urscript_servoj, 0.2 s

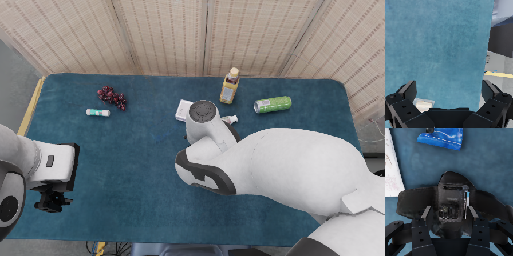R joints 10 20 12 -134 -10 153 66, 474 -44 61, 0 0 -100, -99 -16 0, 45. L joints 2 -39 5 -152 3 113 50, 332 296 314, -2 0 -100, -100 1 2, 85. Camera 228 -5 880, 38 -2 -92, -6 -100 0
servoj([0.1791, 0.3576, 0.2102, -2.3314, -0.1693, 2.6698, 1.1563]) # right
rq_move(120) # right
servoj([0.0432, -0.6723, 0.0794, -2.6590, 0.0546, 1.9675, 0.8793]) # left
rq_move(0) # left

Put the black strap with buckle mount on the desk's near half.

servoj([0.1854, 0.3800, 0.2058, -2.3138, -0.1740, 2.6769, 1.1637]) # right
